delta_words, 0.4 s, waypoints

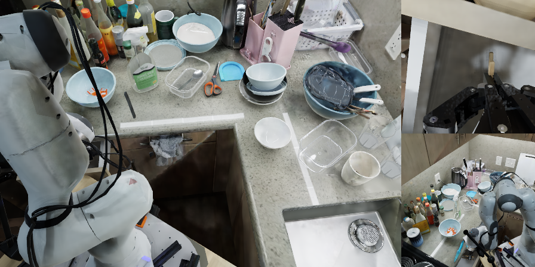R -456 971 500, -1 100 4, -92 0 -38, 5. Camera 880, 0 84 54, 100 0 0

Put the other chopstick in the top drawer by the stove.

R left 2 down 11 near 6 tipaway 3 cw 1 tipleft 1 close 5
